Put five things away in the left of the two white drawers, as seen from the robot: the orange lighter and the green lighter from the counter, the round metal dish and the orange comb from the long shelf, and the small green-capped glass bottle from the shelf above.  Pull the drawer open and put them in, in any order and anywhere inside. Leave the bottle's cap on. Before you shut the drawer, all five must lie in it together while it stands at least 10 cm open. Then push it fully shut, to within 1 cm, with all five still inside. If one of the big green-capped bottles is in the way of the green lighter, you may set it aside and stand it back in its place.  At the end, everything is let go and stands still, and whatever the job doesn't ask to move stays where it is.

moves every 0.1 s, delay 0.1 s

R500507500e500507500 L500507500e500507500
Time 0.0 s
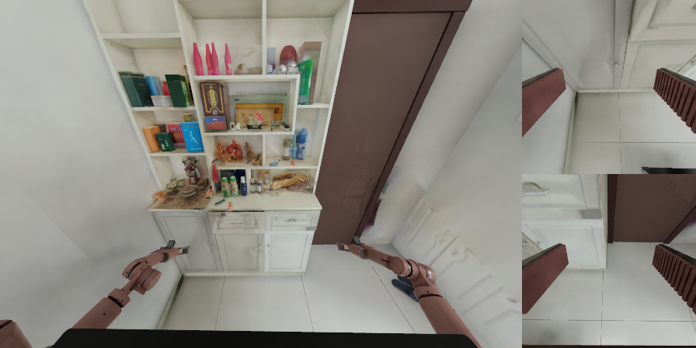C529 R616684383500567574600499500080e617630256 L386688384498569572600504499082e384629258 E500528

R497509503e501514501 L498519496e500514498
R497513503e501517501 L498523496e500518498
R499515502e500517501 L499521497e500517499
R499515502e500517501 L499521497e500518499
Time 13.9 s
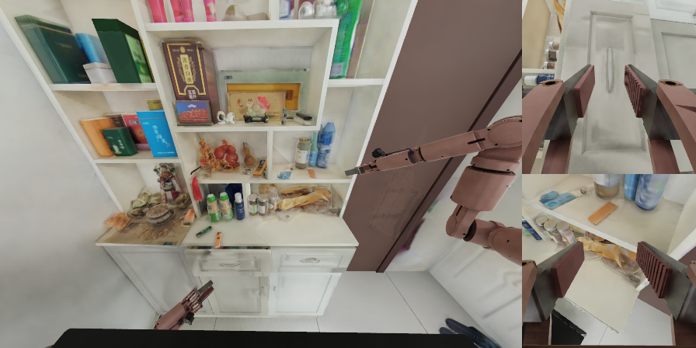C528 R590569383462562569588501548054e637579319 L444681332565510575499599487031e393623227 E500528

B514501500
B509501500
hold
hold
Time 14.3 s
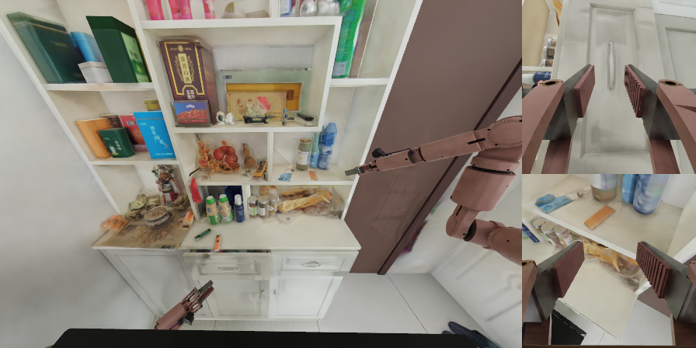C528 R591569384462562569588501547054e637579320 L445681335566510574499599487031e392623231 E500528

hold
hold
L505502506
L509503511
L518504522
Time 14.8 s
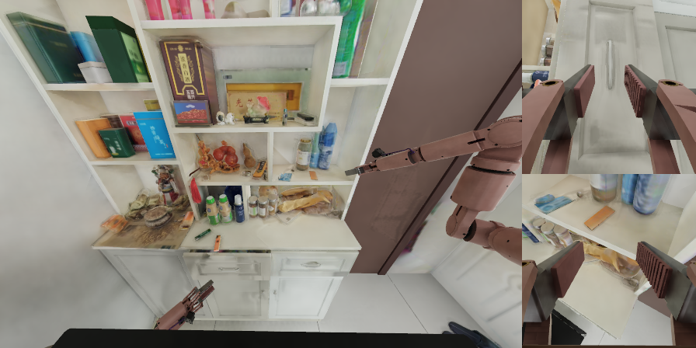C528 R587569383461562568587501549054e634579320 L442682333564511576499599487031e392624227 E500528

L526506531
L524503528
L519502522
L513502515
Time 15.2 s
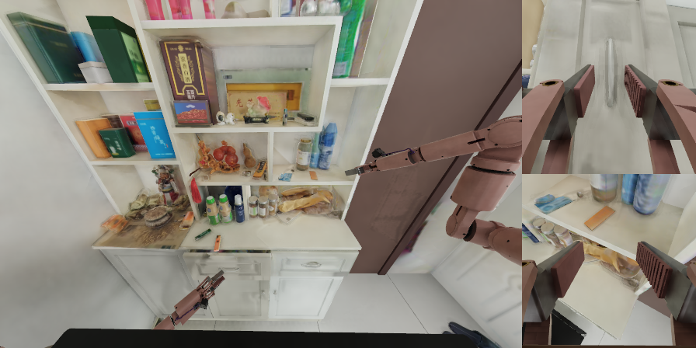C528 R587569383461562568587501549054e634579320 L451684344564510576500599487031e396627236 E500528

L509501510
L504500505500501499469
L501500502500501499469
L500500500500500500482
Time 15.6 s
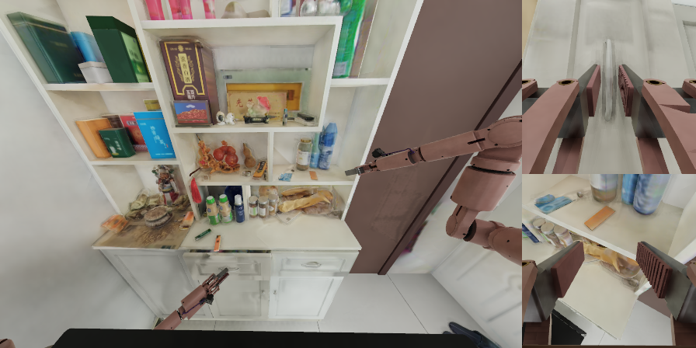C528 R587569383461562568587501549054e634579320 L454684347565510575500599487013e397627240 E500528

L500500500500500500492
L500500500500500500492
L500500500500500500492
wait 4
R493503506498504499500 L500500493
R486505512496509499500 L500500485
R470508524492519498500 L500501471
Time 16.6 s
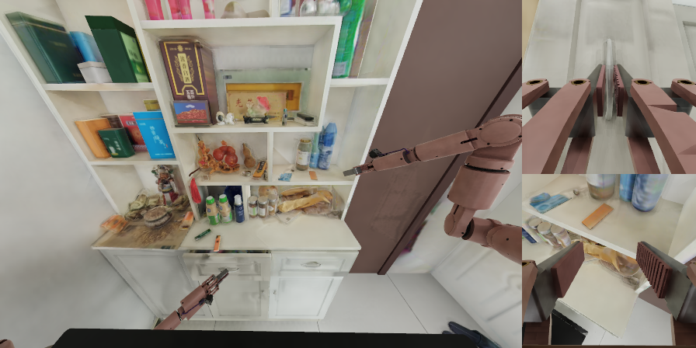C528 R585571385465564569590501544054e630577321 L454684346565510576500599487008e397627238 E500528

R457511535489528498500 L500501462
R451509537492530496505 L500501459
R450510535493530497505 L500501458
R462508523495521498505 L500501457
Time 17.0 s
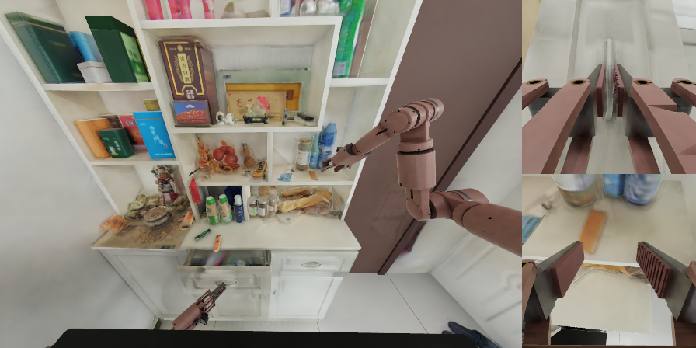C528 R569576400497574567600502502056e606567329 L454684330565510576500599487008e398624228 E500528

R474503513497512498500 L499501457
R489503507499506499500 L499502459e495489476
R496500501 L500502461e494490479
L500502472
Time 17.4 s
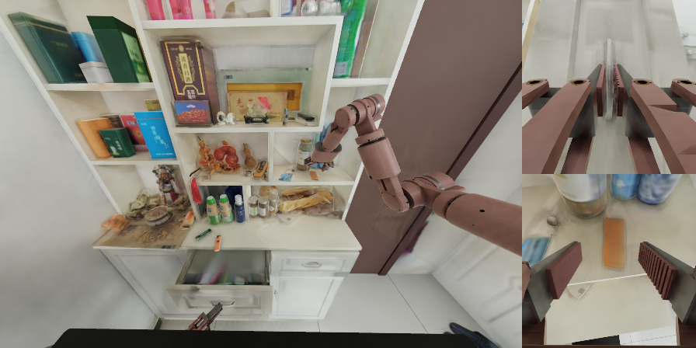C528 R559578405510577564599499485058e589560329 L454684312565510575500599488008e398620218 E500528

L499501484
L499500493500500500518
L500500498500500500518
L500500500500500500515
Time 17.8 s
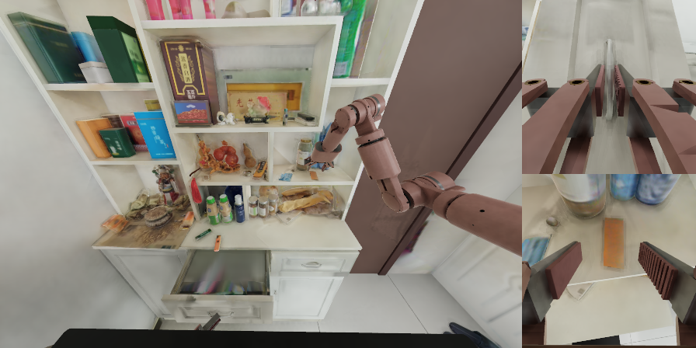C528 R559578405510576564599499485058e589560329 L454684306565510575500599487016e397618215 E500528

hold
hold
hold
R502507506500500500496 L494499493
R505515512 L488498486
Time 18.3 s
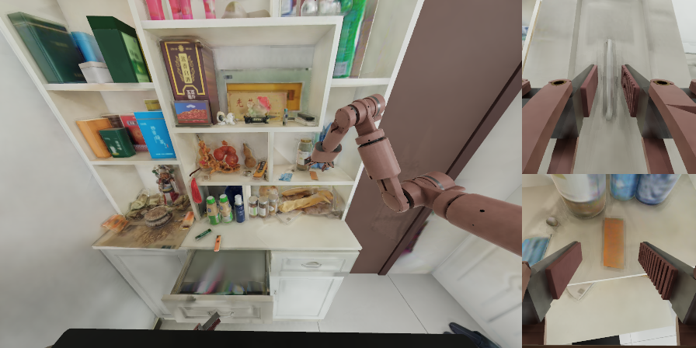C528 R559578406510576564599500485058e589560329 L454684305565510575500599487024e397617214 E500528

R508525519499501500490 L484490483498500500500
R508529524499501500492 L483481485497500500500
R505523517500500500495 L485461493494501499500
R503515509 L489446501491501498500e478462459
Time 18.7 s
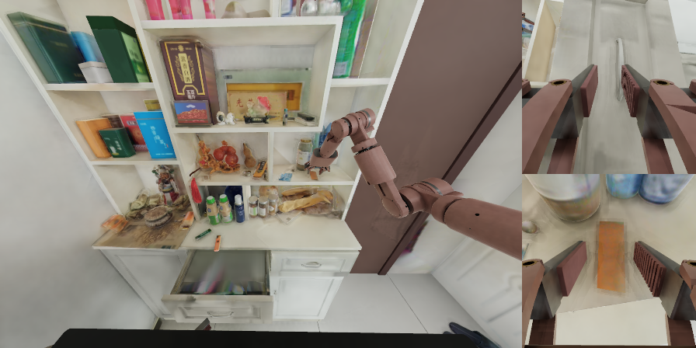C528 R562588414510577564599500485049e590564328 L447677300565512575501599483024e393611205 E500528

R502507504499500500460 L489441510488498497500e474462465
R501502501499500500460 L490440518485496495500
R500501500500500500461 L489458536482490494500
R501502500500500500471 L490473552479484493500
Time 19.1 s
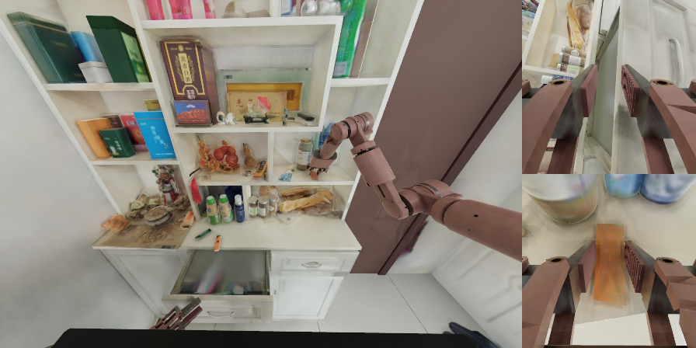C528 R563589416510576564599500485030e591566328 L442654308562525574509592462024e382599194 E500528

R500499499500500500471 L493484556482482493500
R500500499500500500471 L495489559484481493500
L497494543489486495500
L503493526495492496500
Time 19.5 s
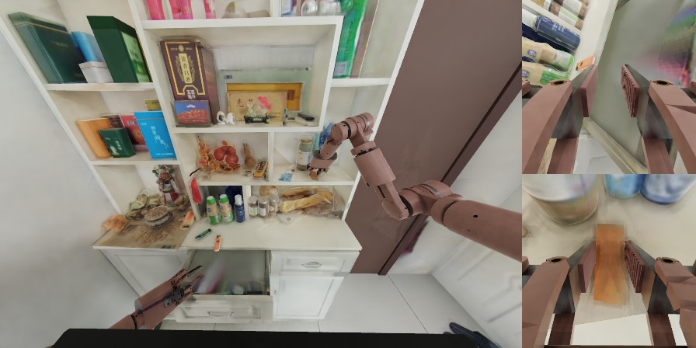C528 R563589416510576564599500485030e591566328 L437649331543542580530577444024e366609208 E500528

L501497513498496498500
L502497504
hold
hold
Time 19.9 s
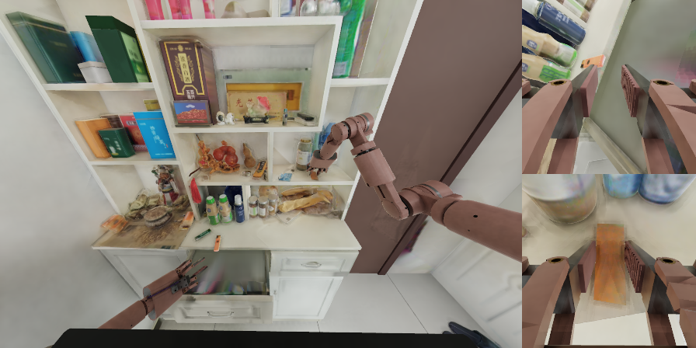C528 R563589416510576564599500485030e591566328 L437648336540543581536574443024e364615217 E500528

hold
R499494495 L499502506499504498500
R498486490 L498505511498509496500
R497482470 L497507524495517493506
R496480452 L495510535492524490506
R493485444 L494500535484511492508
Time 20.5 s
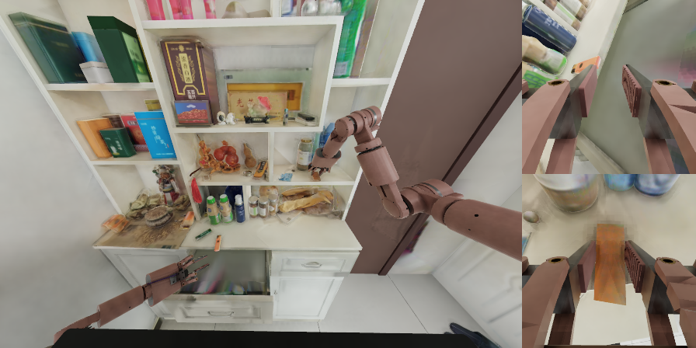C528 R562584406510577563599500484030e590566328 L438651342560544568531565431028e346611237 E500528

R489489440500498500490 L496496528472496494505
R475505446500494500490 L506490518470490495506
R463519455500491500490 L505488515471485499500e503477572
R456532465498489500490 L508486510473481500506
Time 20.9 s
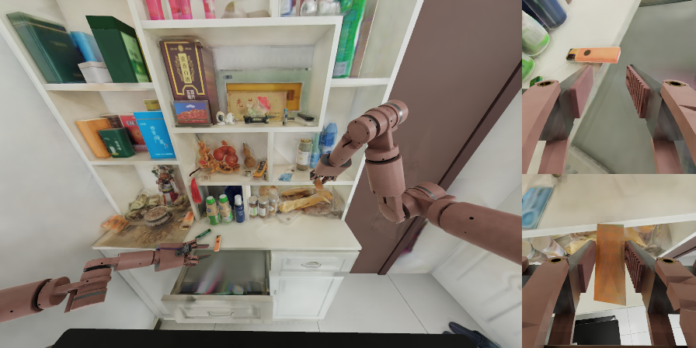C528 R554583382507577563599500489030e587569327 L437651352560563550542528414035e332597275 E500528

R453537474498488500490 L507486510476478502500
R451541475498487500490 L510484509477476502505
R452541476499488500490 L509485507478475503500
R452540476499488500490 L510483508481473503505
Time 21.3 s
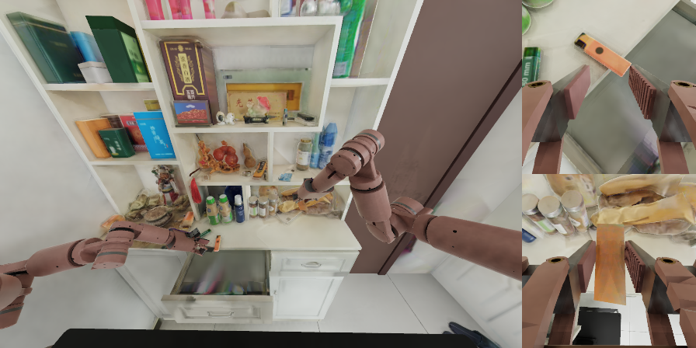C528 R534599370496579562600500508030e580581320 L438647355541582539571498430041e346595300 E500528

R451541476499487500490e490524482 L511484508483472504500
R451540476499487500490e491522482 L511484508485472505505
R453541476500488499490 L509485507486470506500
R452541475500488500490 L510485507488471507500
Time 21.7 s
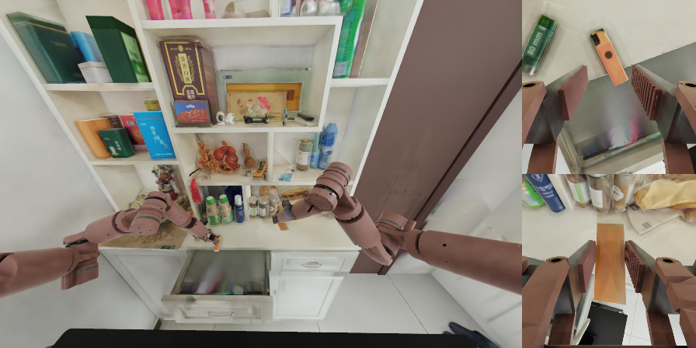C528 R513616360484579559596500526030e575592312 L440642357518594528595491471045e369591318 E500528

R452541475500487501490 L510487506490473508500
R452541475500487501490 L507491504493481506500
R452541475501488500490 L505493503496489503500
R453543476501488500490 L502497501499494501500
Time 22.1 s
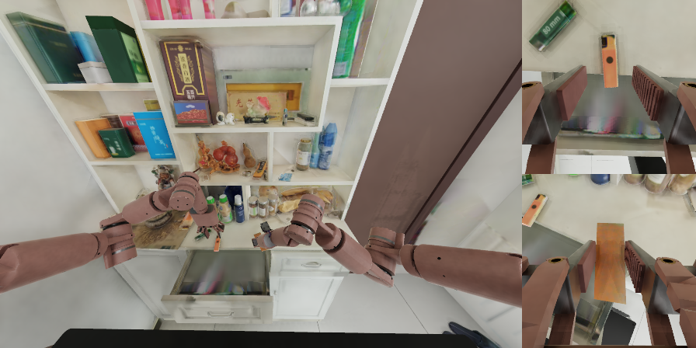C528 R491634350472578556590500544030e571600304 L443638359500598518600499506046e388584326 E500528

R455544477501488500490 Le505503499
R468549482501492500490
R476555486501494500490e498517476
R490551493500497500490e501516480
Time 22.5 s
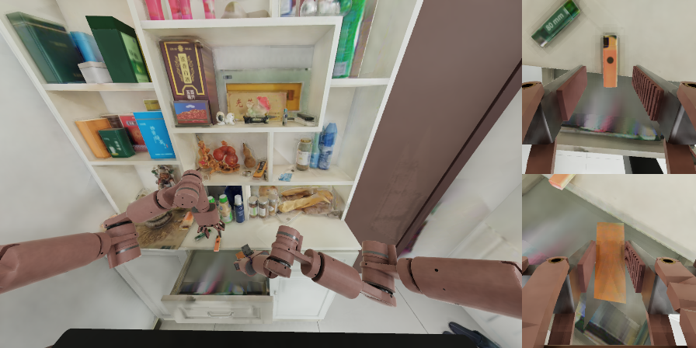C528 R474654342463576553582500557030e568605295 L443637360499598518599499511046e390584326 E500528

R498545496
R501530500
R501517499
R500506500500500500514
